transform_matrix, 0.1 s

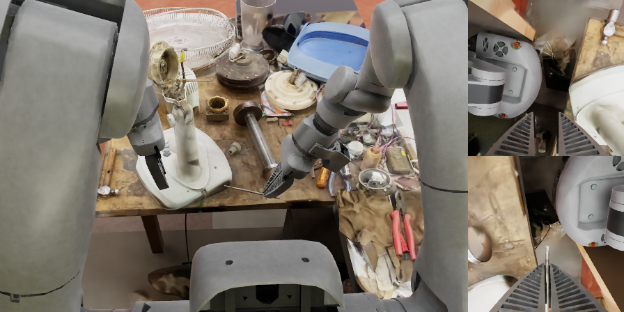R 430 -82 83, -2 40 -91, -99 10 7, 4. L 385 156 212, -3 -13 -99, 97 23 -6, 30. Camera -121 36 868, 65 -4 -76, -4 -100 1
right matrix: -0.122 -0.992 -0.023 0.430 -0.909 0.102 0.405 -0.082 -0.399 0.071 -0.914 0.083; gripper: 0.004
left matrix: -0.235 0.971 -0.034 0.385 0.965 0.228 -0.132 0.156 -0.120 -0.064 -0.991 0.212; gripper: 0.030

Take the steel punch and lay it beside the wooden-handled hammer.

right matrix: -0.033 -0.998 -0.061 0.420 -0.898 0.003 0.439 -0.052 -0.438 0.069 -0.896 0.077; gripper: 0.000
